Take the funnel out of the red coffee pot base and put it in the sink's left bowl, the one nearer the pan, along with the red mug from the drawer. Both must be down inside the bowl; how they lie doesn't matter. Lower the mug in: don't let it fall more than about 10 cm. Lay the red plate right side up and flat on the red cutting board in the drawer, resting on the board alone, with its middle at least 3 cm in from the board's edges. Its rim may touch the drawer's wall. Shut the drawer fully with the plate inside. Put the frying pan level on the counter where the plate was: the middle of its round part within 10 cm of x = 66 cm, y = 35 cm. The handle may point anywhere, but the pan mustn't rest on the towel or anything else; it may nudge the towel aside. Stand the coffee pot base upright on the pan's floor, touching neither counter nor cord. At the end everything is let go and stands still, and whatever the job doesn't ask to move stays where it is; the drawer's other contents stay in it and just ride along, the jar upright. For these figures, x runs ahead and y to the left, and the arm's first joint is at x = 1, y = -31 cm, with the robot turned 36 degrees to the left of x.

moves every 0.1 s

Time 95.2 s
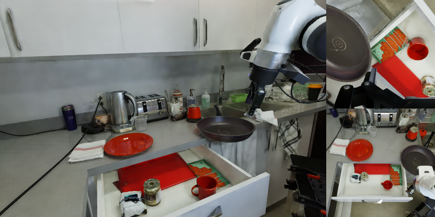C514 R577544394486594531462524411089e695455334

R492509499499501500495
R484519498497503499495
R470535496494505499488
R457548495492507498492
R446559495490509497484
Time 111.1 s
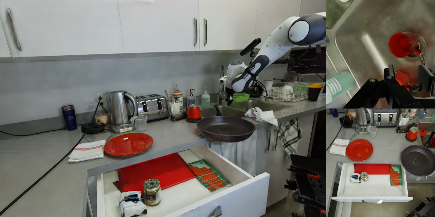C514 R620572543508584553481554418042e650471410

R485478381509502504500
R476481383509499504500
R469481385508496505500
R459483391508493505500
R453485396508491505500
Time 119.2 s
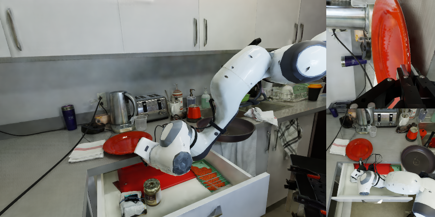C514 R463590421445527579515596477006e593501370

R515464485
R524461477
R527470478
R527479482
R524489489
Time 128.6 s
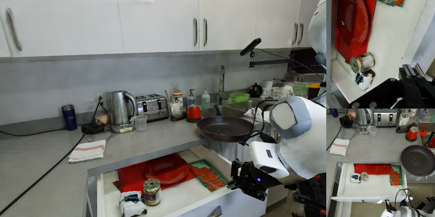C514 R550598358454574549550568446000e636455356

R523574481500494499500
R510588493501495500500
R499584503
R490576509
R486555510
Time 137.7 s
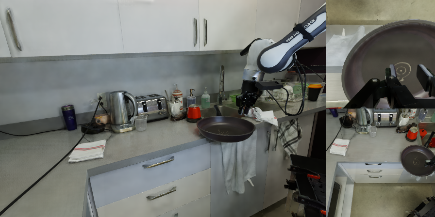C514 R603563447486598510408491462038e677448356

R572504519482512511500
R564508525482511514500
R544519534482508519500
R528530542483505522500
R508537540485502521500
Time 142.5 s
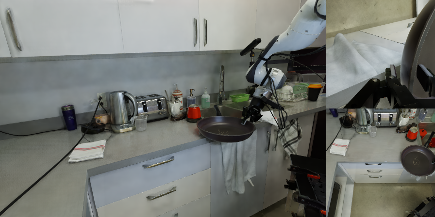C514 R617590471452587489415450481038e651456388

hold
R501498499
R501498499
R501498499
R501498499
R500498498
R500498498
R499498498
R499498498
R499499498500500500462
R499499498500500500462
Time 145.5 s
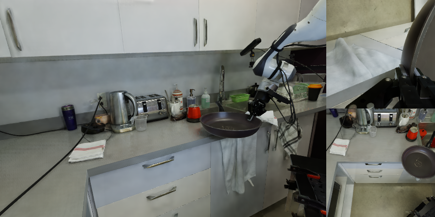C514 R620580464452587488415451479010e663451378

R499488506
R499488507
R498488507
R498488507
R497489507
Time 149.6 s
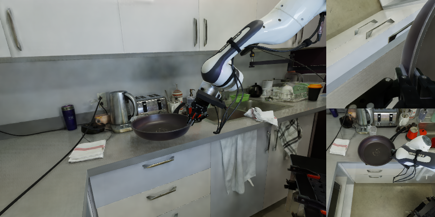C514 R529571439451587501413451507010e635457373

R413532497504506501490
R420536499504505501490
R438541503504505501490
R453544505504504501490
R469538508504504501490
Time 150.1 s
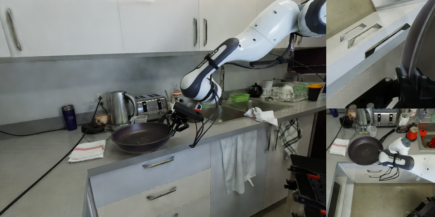C514 R503584435452588501413452509010e616470376

R480530509504503501490
R487518508504503502490
R491509507503503503490
R494505505503503503526
R496505504502503502526
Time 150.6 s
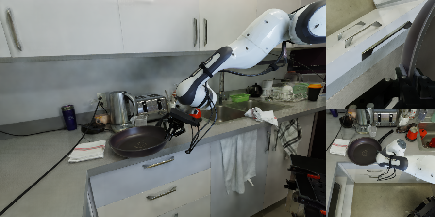C514 R499588437452588503413452509016e611475377

R497505503502503502525
R500510500501503501515
R504514498501503500506
R506516498
R507515498
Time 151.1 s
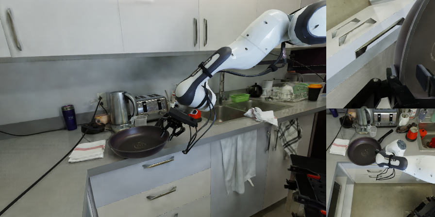C514 R497588437450586506414449510036e611476377

R506510498
R504504499
hold
R500497500
R500497500
R500497500
R500497500
R500497500
R500497500
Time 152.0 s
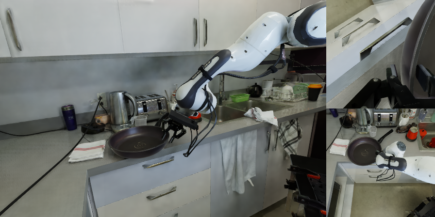C514 R498590437451587507414450510036e610476377

R500498499
R501498499
hold
hold
hold
R502501499
R502501499
R501501499
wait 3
R507489499
R514477498
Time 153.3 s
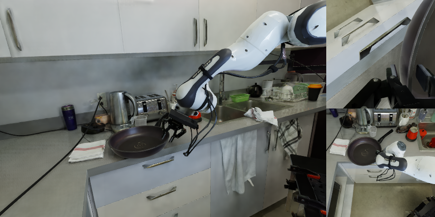C514 R498589437450587507414450510036e611476377

R527459506501497498500
R537444513502495496500
R545441531504491493487
R548443545506488491487
R548451557507486489480
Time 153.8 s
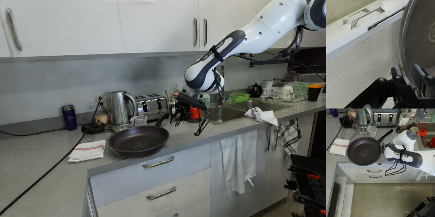C514 R512570448455589507411455501023e622466377

R545459565509484488490
R540465571510482488484
R535468576511481488493
R532474580511480488488
R530478583512479488494
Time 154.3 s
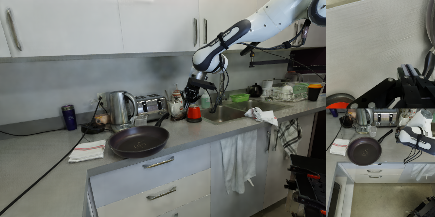C514 R531556473467594509407469481002e629463382

R529486587512479487495
R527493590512479487500
R526499592512480486500
R525503594512480486500
R523510594512480487500
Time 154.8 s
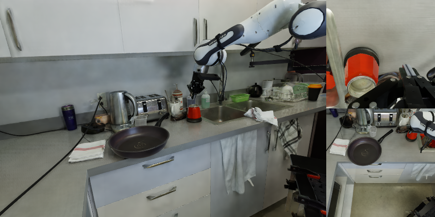C514 R547551502478596515410486459000e627470394

R521515593512481487500
R512528580509484490500
R503538566507488492500
R493537547504491495500
R488532532503493497500
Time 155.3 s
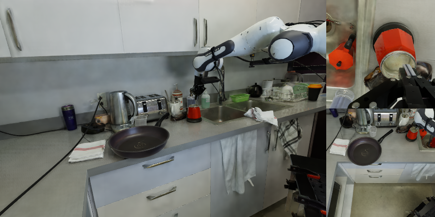C514 R555559525486597520415498448000e624484407

R486520520502494498500
R487510513502494499500
R489504509502495500500
R491503507501495500500
R492504506501495500500
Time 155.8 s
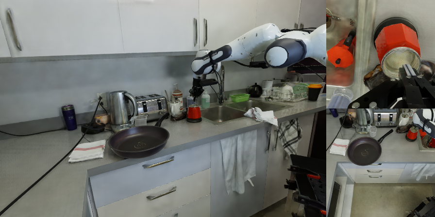C514 R553561527486597521415500447000e622489410

R493506506501495500500
R493505506501496500500
R495504505
R496501504
R498498502
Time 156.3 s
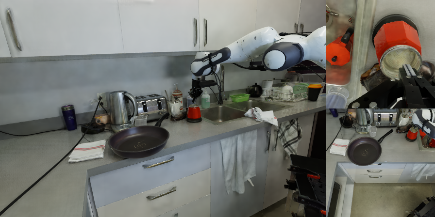C514 R552563529485597521417500444000e622492412

R499497500
R500498499
R501499498
R501500498
R501500498
R501500498
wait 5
R502509500
R502518502
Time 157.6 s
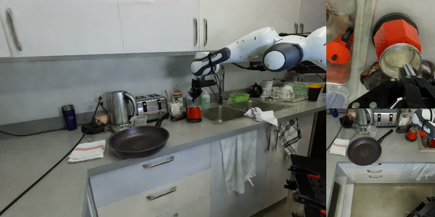C514 R552564529486597521418500443000e622492412

R502526504501501501500
R501530507
R499526509503501502500
R498521509503501502500
R497512508503500502500
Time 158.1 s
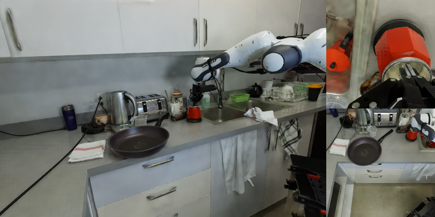C514 R553572529487597521417500444000e622494413

R497506507503500502500
R497502506503500502516
R497501506502500502516
R497501506502500502513
R497501506
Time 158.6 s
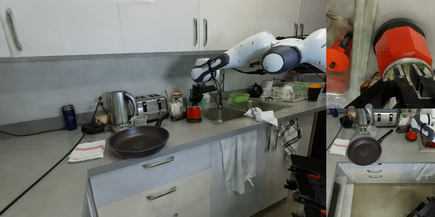C514 R553573530486597522417501444016e621494413

R497501505
R498502503
R499502502
hold
hold
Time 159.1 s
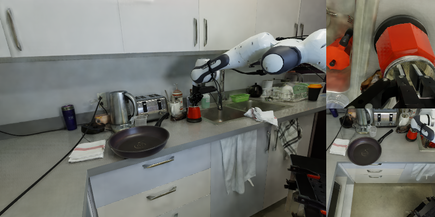C514 R552573531485596523417501444016e621495413

hold
hold
R499499499500500501540
R499499499500500501540
R499500499500500500540
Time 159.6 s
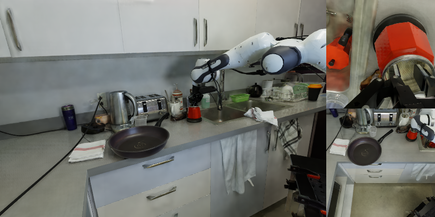C514 R552573531485596523417500444030e621495413

R500500499500500500540
R501500499500500500539
R501500499500500500538
R501500499500500500538
R501500499500500500538
R501500499500500500538
R501500499500500499538
R501501498499500499538
R501491498499500499538
R501482498499500499538
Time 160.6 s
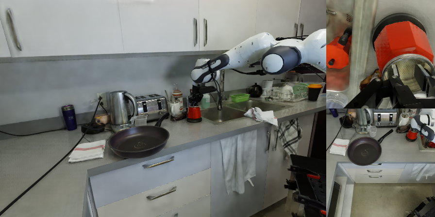C514 R552573531484596523417500444032e622494413

R501470498499500499538
R501458498499500499538
R502445498499500499538
R502435500499500499538
R503437500500501498538
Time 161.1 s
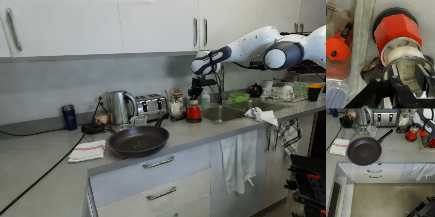C514 R551558530482596523418498443032e623491412

R504443501500501497538
R505460502500501497538
R505474503500502496538
R505487504500502496538
R505494504500502496538
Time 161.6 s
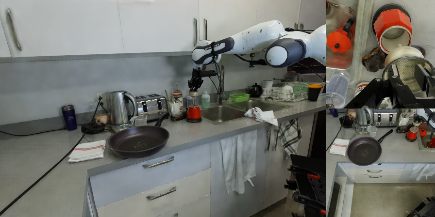C514 R551546530481596522418497442032e625489412

R504496504500503496538
R504497504501503496538
R503497505501503496538
R503497505501503496538
R501496505501502497538
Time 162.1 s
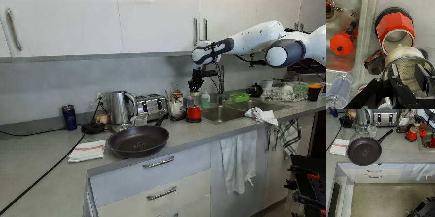C514 R553547530484596521418499443032e625490412

R498494505502502499538
R496491505502501500538
R496491503501500501538
R498493501501500501538
R499496501500500501538
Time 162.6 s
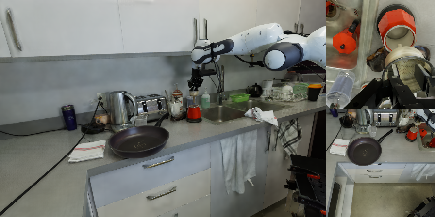C514 R552545531485596523417501445032e624492413

R500500499500500500538
R500501499500499500538
R499502498500499500538
R499501498500499500538
R499501499500499500538
R500501499500499500538
R500501499500500500538
R500500499500500500538
R513501501500501500538
R526502502499503500538
R550502505499506500538
R569500506498508500538
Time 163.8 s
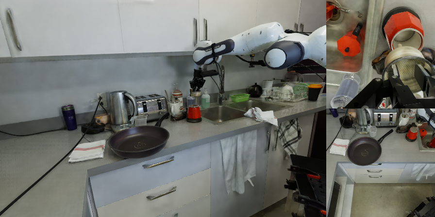C514 R559547533487596523415501448032e626489413

R585501505498510500538
R592503502497510500538
R590516500498510500538
R585529498498509500538
R571548497498508500538
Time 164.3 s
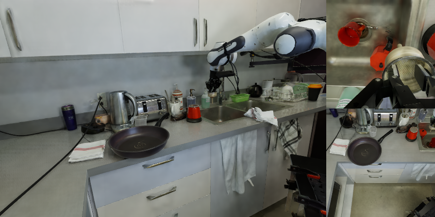C514 R590553538492597521408501460032e635480412

R558563497499507500538
R540574498500506501538
R526580499501505501538
R515584502501504502538
R509586505501503503538
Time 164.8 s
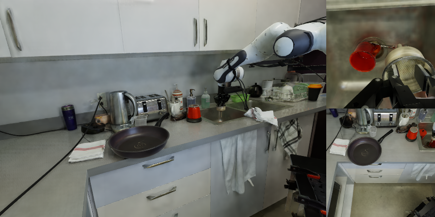C514 R604579537496598520406503467032e636481414

R507582509502503503538
R507578511502502503538
R505567513502502503538
R502558514502501503538
R499547516502501504538
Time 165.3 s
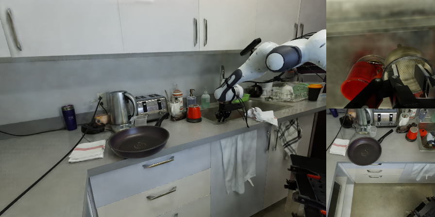C514 R606611537496598519405503469032e634495421

R497540518502500504538
R497528517503500504538
R497519516503500503538
R498509515503500503538
R498502513502500503538
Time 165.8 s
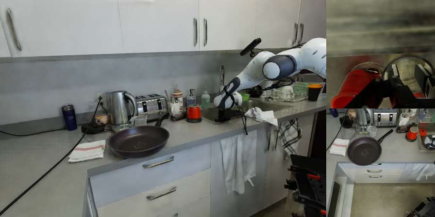C514 R606622539496598520405502469032e633503425

R498498512502501503472
R499497511502501503472
R500498509502501503472
R500499508501501503490
R501499507
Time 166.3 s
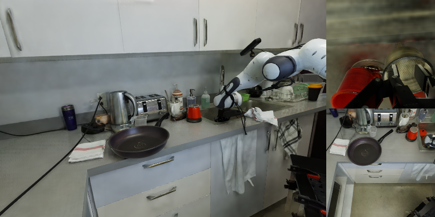C514 R605621540495598521405501470032e634504425

R501500506
R500501503501500501479
R499501501501500500489
R498501499
R500500500
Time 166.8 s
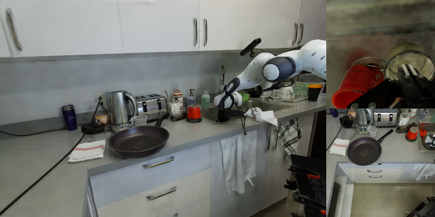C514 R605621542493597522405500470004e634504426

R500500500
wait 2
R501487499500500500490
R501473499
R502449497
R503429494
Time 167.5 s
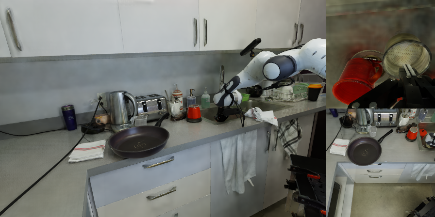C514 R604615544492597524405499470000e634502425

R502412487498499499500
R501404478498498498500
R496404469499495498500
R490408463499493498500
R485414458500492498500
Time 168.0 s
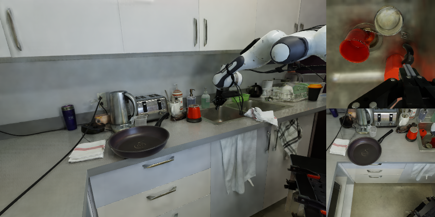C514 R598581544487595528406498465000e637486417

R482418456501491498500
R471427456502490498500
R461436457502489498500
R446456461502489498500
R435474465502489499500
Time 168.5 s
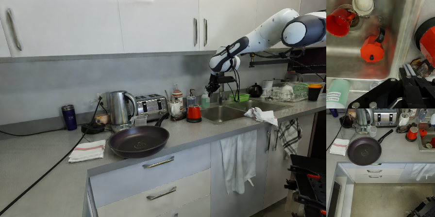C514 R579555535480593532412498452000e637474407

R430495472502491498500
R429508481503492498500
R443522493503496498500
R456533503502499498500
R475533509502502497500
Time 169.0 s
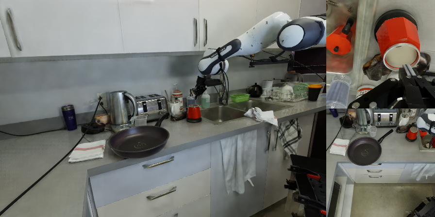C514 R554559527476592530419498442000e630478406

R488526511502503497500
R496514510502503498500
R500504506501503498500
R502498504501503498500
R503497502501503498500
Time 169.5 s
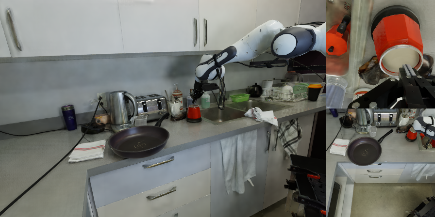C514 R551564529476592532419499442000e627483409

R504498501500503498500
R505499501500503498500
R504500500500503498500
R504500500
R502500499
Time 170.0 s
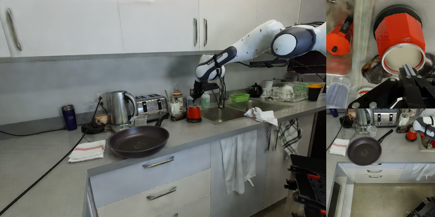C514 R552564530478592533417500444000e627483409

R502500498
R501500498
R501500498
R501500498
hold
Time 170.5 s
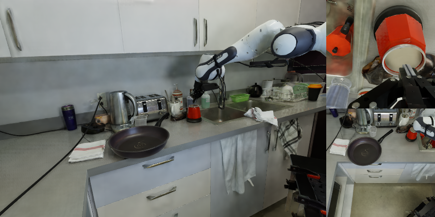C514 R552564530478592533417500444000e627483409

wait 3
R500508501
R499518502
R498527504
R498534505
R496530507
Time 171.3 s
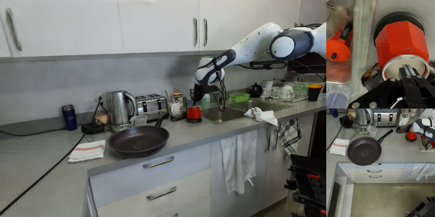C514 R553570529480593531417501444000e626485409

R495523509
R494513509502500502500
R494506508502500503500
R495502508502500503518
R495501507502500503518
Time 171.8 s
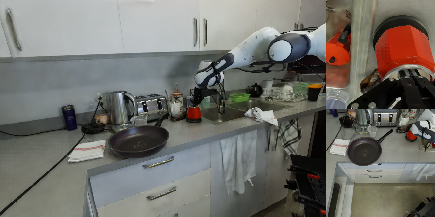C514 R553574529481593531417501444008e625487411

R496502507502500503515
R496503506502500503505
R496503506502500503500
R497503503
R497502501
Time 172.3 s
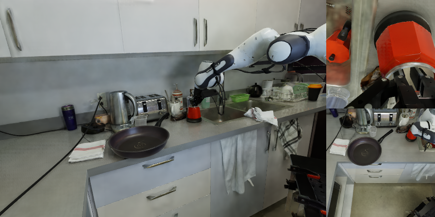C514 R552575531479592533417501445018e625488411

R498500500
R498499499
R499498499
hold
R500499499500499499540
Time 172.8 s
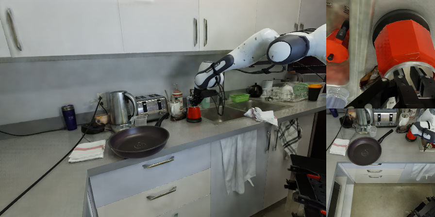C514 R552575531478592533416500445020e625488411

R501500499500499499540
R501500499500499499540
R501500499500499499539
R502501498499499499534
R502501498499499499534
